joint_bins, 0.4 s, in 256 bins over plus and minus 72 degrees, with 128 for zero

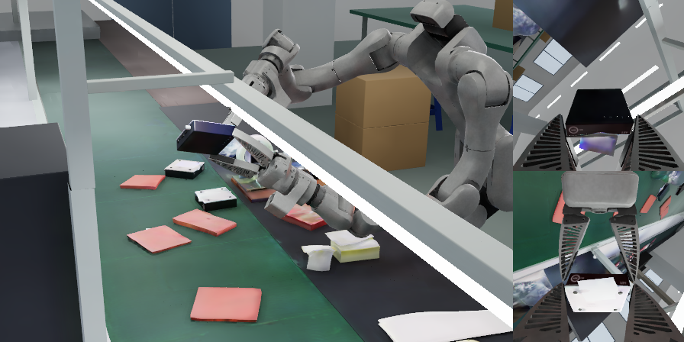R joints 8 -28 -45 -109 -53 22 62, 649 124 368, 66 59 -46, -22 74 63, 112. L joints 52 -3 -4 -95 -132 32 -9, 656 148 343, 82 -21 53, -22 74 63, 118. Camera 1116 1653 832, -32 -89 -33, -94 34 0

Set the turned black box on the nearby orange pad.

104 122 137 117 126 109 106 224 128 144 122 115 128 127 151 163
